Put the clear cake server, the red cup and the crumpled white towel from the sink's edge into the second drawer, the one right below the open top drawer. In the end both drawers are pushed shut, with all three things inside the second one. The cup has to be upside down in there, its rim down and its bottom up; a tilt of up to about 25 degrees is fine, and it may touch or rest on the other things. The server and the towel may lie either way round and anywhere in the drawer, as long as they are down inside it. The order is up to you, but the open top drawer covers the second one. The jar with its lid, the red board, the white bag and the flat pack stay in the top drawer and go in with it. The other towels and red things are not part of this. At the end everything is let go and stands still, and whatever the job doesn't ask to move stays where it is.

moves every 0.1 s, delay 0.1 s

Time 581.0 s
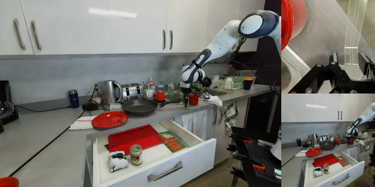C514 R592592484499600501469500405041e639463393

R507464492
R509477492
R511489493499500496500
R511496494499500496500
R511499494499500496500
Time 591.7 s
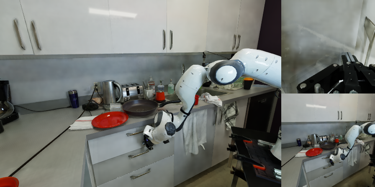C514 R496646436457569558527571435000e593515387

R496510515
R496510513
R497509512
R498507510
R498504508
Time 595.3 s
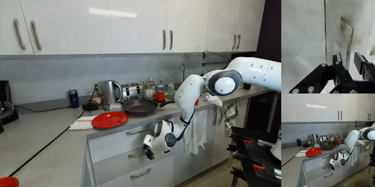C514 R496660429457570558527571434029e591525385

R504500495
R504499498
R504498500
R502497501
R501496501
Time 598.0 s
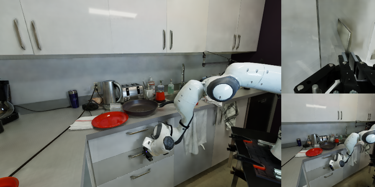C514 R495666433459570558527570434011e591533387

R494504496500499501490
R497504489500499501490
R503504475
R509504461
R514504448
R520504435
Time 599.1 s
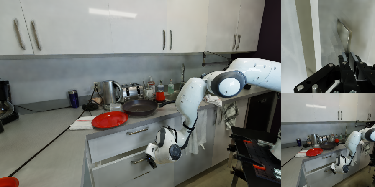C514 R502666415460568561526572436011e588525378

R522505430497496501490
R523505427496497501490
R524505424496496501490
R525505423496496501490
R525505423496496501490
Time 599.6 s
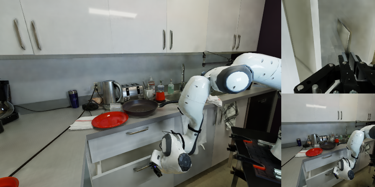C514 R508665401460568562526573436011e588520372

R525505423496496501490
R524505424496497501490
R524505424496497500490
R524505425496497500490
R523505426496497500490
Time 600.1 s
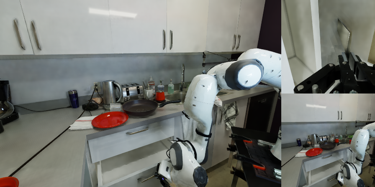C514 R516665382460568562526573437011e587516363

R523505426496497501490
R523506427496497501490
R523506428496497501490
R522506428496497501490
R521506432496497501490
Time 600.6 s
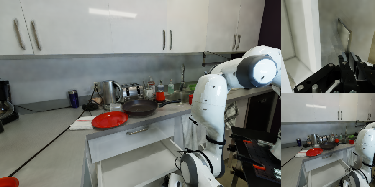C514 R523665364460568562526573437011e588514355

R518506438496497501490
R514506448496497501490
R511506455496497501490
R509506461496497501490
R507506465496497501490
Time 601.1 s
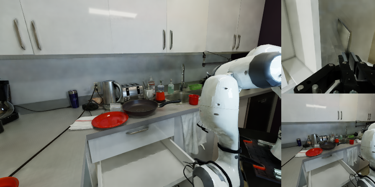C514 R528665353460568562526573437011e588514350

R506506467496497501490
R505506470496497501490
R504506472496497501490
R503506474496498501490
R501506478496498501490
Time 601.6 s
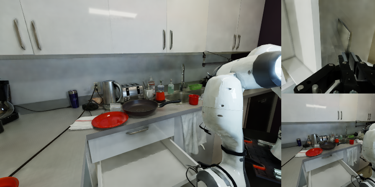C514 R529665350460568561526573437011e588514348

R500506482496498501490
R498506486496498501490
R498506487496498501490
R498506487496498501490
R498506487496498501490
R498506487496498501490
R498506487496498501490
R498506487496498501490
R498506487496498501490
R498506487496498501490
R498506487496498501490
R498506487496498501490
R498506487496498501490
R498506487496498501490
R498506487496498501490
R498506487496498501490
R496506492496498501518
R493506498496498501518
R494506497496498501518
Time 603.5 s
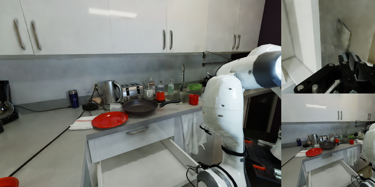C514 R529666349460569560527571435024e588514348

R495502500498498501509
R503489493498498501500
R509476486499497501500
R515456490496500497500
R520438498493502493500
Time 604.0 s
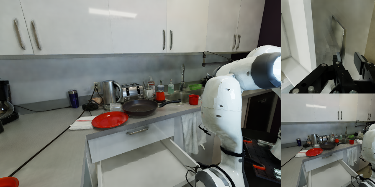C514 R529664346462572558528569433029e589509351

R524423511490505488500
R520434516493504490500
R523432525492504489500
R530435531491506488500
R535433534489507487500
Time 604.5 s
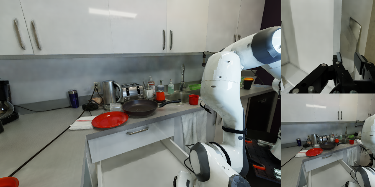C514 R532646350475582551531557424029e595494359

R538432542489508489500
R532447533493505493500
R536450537494506494500
R539460534495506496500
R539463535495507496500
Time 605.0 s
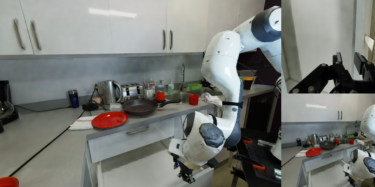C514 R538629364489590542529544415029e607478370

R538465537495507498500
R538466538495507498500
R538467538496507499500
R538468538496507499500
R538468538496508499505
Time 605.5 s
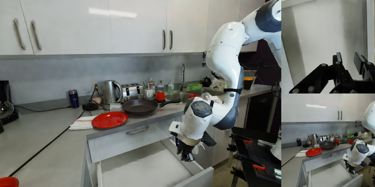C514 R547619380496593535521536409029e619468375

R537468537496508499505
R537469537496508500500
R537469537496507500500
R537470537496507500500
R537470536497507499500
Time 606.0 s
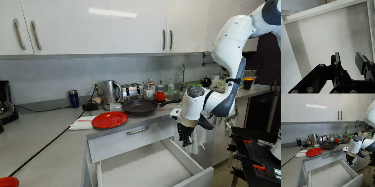C514 R554612393499596529514529405034e629462377

R537471536497507499500
R536471535497508499500
R536472535496508500500
R536472535496508500500
R536472535496507500500
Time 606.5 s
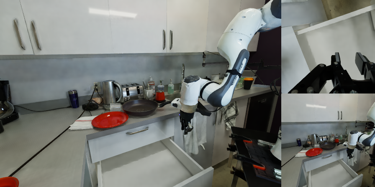C514 R563602410503598522504522402034e639456376

R535473534497507499500
R535473534497507499505
R536474534497508498505
R537474533496508497500
R536474533496508497500
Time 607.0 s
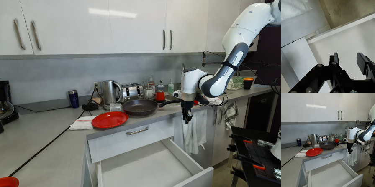C514 R570595423504599516496516401039e646454374

R534474533496508497500
R531475534496508497500
R529476535496508498500
R527477536496508498500
R526479536495508498500
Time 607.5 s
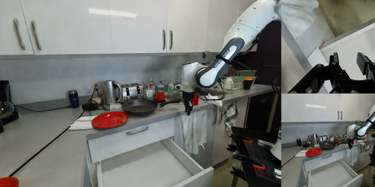C514 R579587438505599511487511401039e650453373

R525480536495508499500
R523482537495508499500
R522484537495508500500
R519487538495508500500
R517490539495508500500
